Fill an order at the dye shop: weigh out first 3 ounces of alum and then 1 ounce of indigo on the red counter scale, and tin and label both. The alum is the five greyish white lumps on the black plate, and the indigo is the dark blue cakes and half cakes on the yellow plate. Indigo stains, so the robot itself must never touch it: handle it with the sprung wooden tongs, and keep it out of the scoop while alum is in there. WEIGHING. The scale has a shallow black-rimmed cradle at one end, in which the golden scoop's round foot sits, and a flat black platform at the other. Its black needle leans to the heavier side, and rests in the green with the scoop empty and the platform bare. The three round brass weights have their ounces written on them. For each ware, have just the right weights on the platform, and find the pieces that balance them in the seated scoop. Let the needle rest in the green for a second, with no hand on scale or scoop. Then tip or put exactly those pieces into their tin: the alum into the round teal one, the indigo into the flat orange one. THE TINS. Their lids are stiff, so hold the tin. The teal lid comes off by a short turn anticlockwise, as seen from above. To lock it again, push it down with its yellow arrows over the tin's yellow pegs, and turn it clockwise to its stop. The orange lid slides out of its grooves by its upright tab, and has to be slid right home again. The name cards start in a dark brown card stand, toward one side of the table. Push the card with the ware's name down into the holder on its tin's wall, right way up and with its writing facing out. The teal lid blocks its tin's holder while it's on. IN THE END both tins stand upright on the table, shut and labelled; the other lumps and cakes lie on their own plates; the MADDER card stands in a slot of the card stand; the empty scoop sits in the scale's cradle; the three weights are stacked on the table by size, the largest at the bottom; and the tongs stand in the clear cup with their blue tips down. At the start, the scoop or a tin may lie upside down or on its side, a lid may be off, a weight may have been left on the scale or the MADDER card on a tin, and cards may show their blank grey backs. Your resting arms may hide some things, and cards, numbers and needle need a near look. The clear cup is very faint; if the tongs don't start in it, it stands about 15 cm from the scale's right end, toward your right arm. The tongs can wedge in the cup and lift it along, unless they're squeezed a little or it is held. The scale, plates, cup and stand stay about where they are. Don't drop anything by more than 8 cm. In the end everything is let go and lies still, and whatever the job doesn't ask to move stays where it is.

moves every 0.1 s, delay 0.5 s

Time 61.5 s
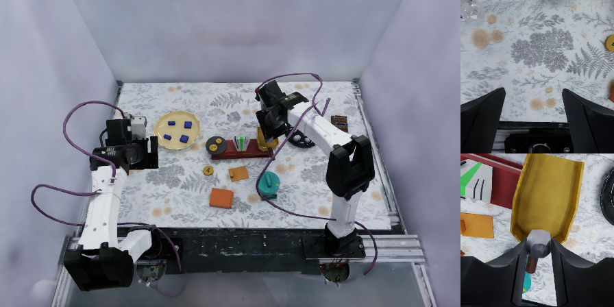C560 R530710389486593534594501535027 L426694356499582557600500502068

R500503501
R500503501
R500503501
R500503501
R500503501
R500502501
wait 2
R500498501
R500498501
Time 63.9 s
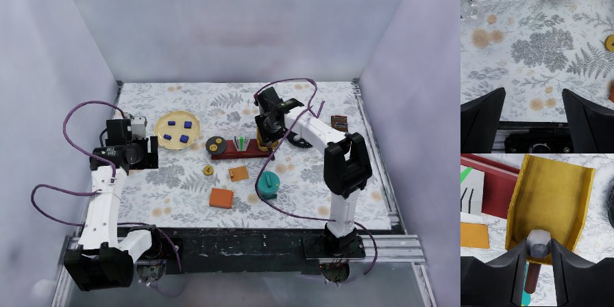C560 R529717390486593535594501535027 L426694356499582557600500502068

R501501500500499501514
R501500500500500501512
R501500500500500500511
hold
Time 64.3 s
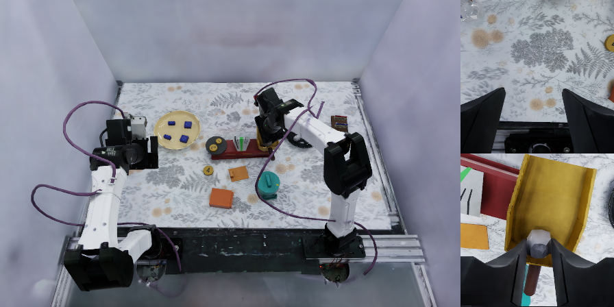C560 R530719390487593534594501535027 L426694356499582557600500502068

hold
hold
hold
hold
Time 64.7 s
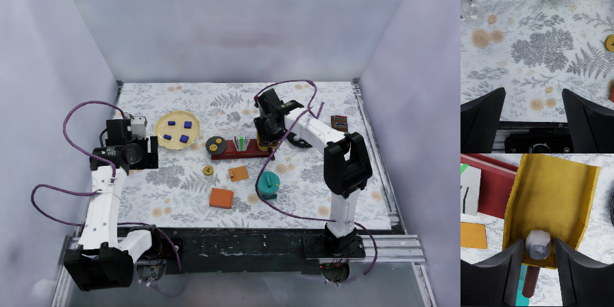C560 R530720390486593534593501536038 L426694356499582557600500502068

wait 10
R499498500
R499498500
R499498501
R499498501
R499498501
R499498501
hold
hold
hold
hold
hold
R498485504503500502500
R496470508505500503500
R496459508505500503500
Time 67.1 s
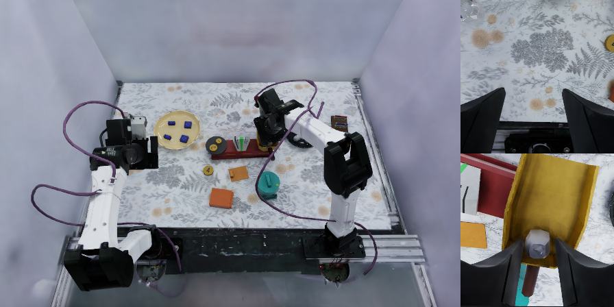C560 R530719390486593533593501536038 L426694356499582557600500502068

R498454504504501502500
R510452501501509501500
R521452499499517500500
R535469505497531500500
R548488511496543500500
R556509513494551499500
R557520515494554499500
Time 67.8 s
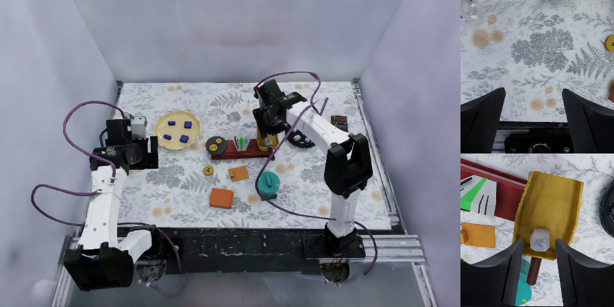C560 R528707393483591539593502536038 L426694356499582557600500502068

R553526519496556499500
R551530521496556500500
R551533521497557500500
R553533522498557499500
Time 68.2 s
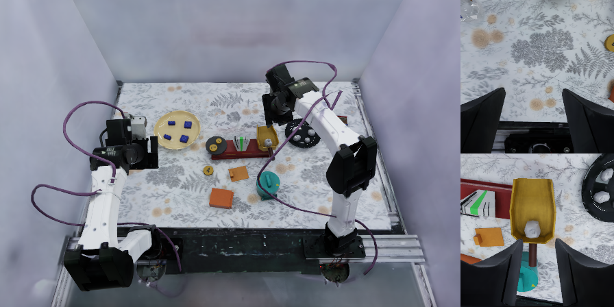C560 R537697397493591542600505506038 L426694356499582557600500502068

R547550514497549498500
R540566505495541496500
R527570499495528496500
R518569498496519496500
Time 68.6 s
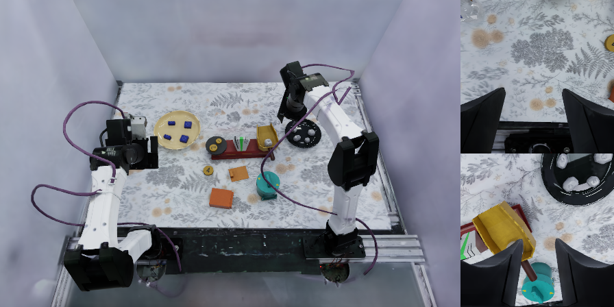C560 R552703403511592537590506457038 L426694356499582557600500502068

R512553501498512497500
R510539504500508497500
R510526503501506496500
R510521500500504496500
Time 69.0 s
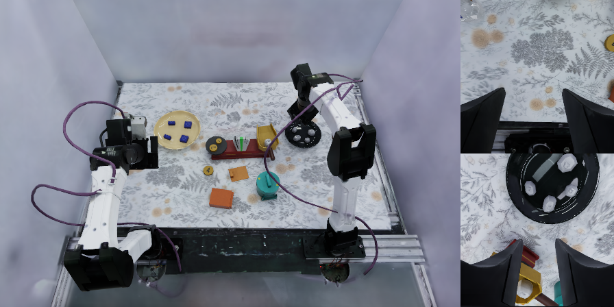C560 R563715407524594526566504425038 L426694356499582557600500502068

R511520496498504495500
R511518495497504496500
R511518495497504495500
R511517494497503495500
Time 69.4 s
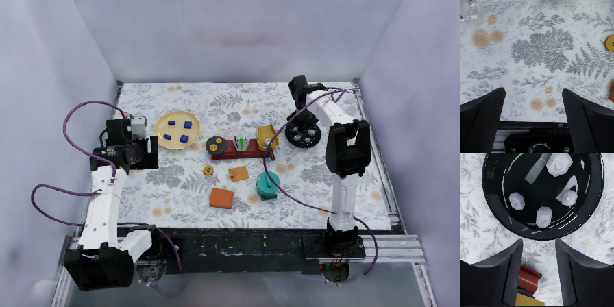C560 R563724408525594525561505421038 L426694356499582557600500502068

R510517494496503496500
R508513495497502497500
R505506498
R502501499
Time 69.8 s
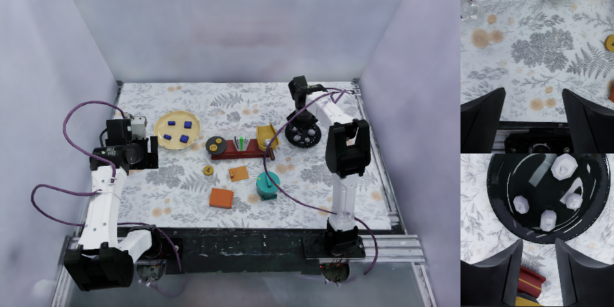C560 R563725408526593525560505420038 L426694356499582557600500502068

R500498501
R499497501
R498497500
R498497500
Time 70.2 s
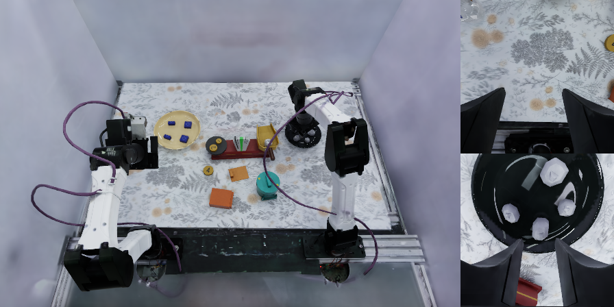C560 R566730407530593522558500418038 L426694356499582557600500502068

R498498500
R499498500
R499498500
R499498500
R499498500
R499498500
R499498500
R499498500
R499498500
R499498500
R499498500
R499504501
R499509501
R499515501
R499521500
R499520501
R499519501
R499515502
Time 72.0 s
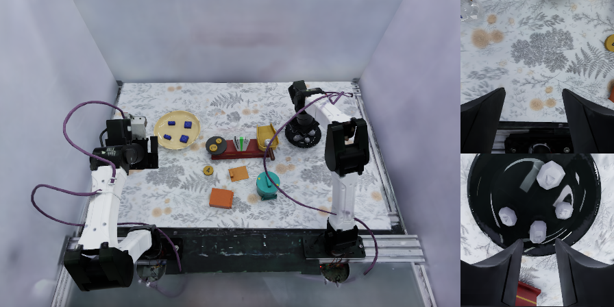C560 R566730407530593522558501418038 L426694356499582557600500502068

R499514501
R499512500
R499512499
R500512498
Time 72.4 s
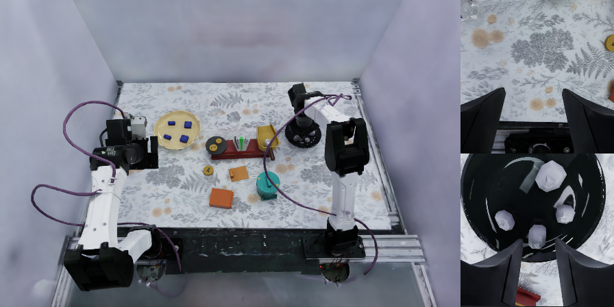C560 R566733407530593523558502418038 L426694356499583557600500502068

R500512498
R500511497
R500510497
R500505498498500500462
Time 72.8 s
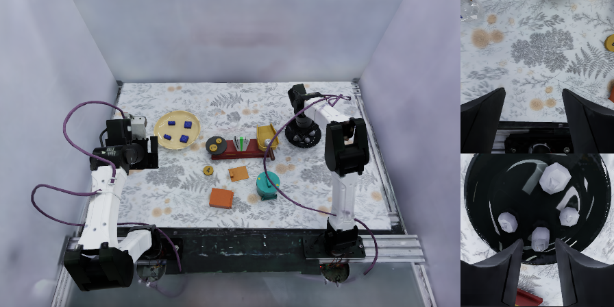C560 R566734408530592524558503418038 L426694356499583557600500502068

R499501499499500500462
R499499500500500500475
R499498501500500500481
R500498501500500500481
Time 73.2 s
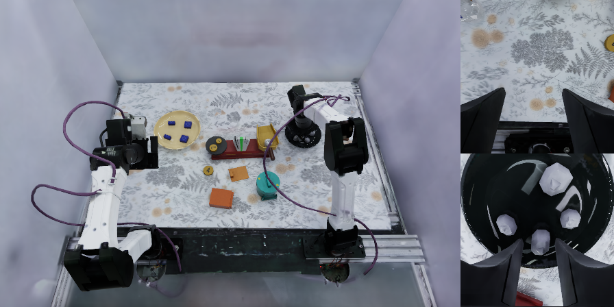C560 R566737407530593522558501418038 L426694356499583557600500502068

R500498501500500500481
R499498501
R499498502
R499498502
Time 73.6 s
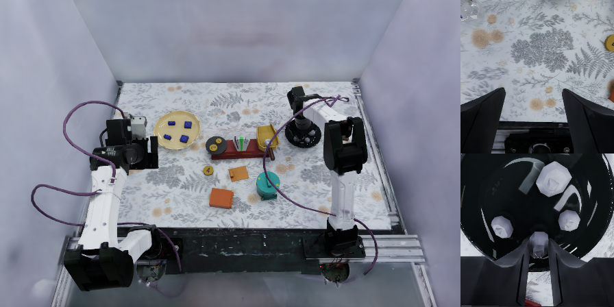C560 R566737407530593522558501418020 L426694356499583557600500502068

R500498502
R500498502
R500498502
R500498502
R499498502
R500498502
R500499501
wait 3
R499485505503500501490
R498469511505500501490
R497460510505499501490
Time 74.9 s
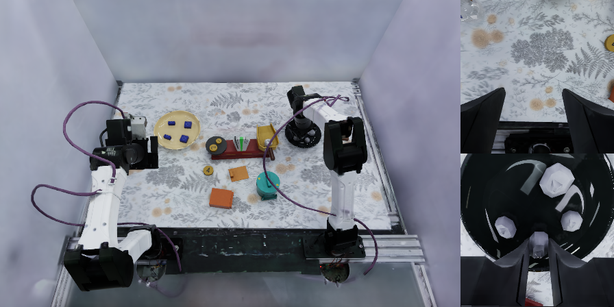C560 R566737408530593523558501418020 L426694356499583556600500502068

R497455506504499501490
R488450495502490500490
R479442487501482500490
R464433485502468499490
R449428484503456499490
R441434482503448499490
R440444480502445498490
